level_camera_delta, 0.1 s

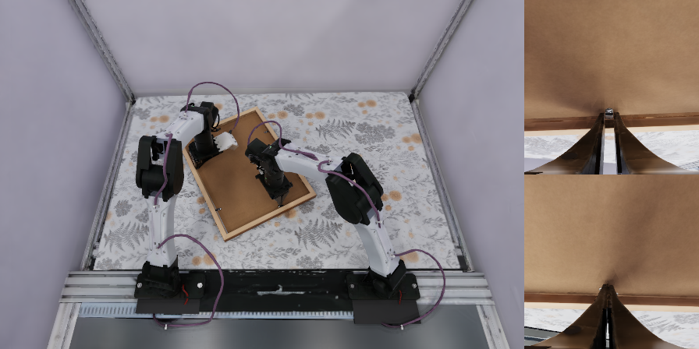R 36 937 428, -1 100 2, 87 0 49, 0. L -241 938 568, -4 100 -2, 43 0 -90, 7. Camera 959, -2 87 49, 100 2 0

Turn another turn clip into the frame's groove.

R506505494497535499500 L505501501502502497493
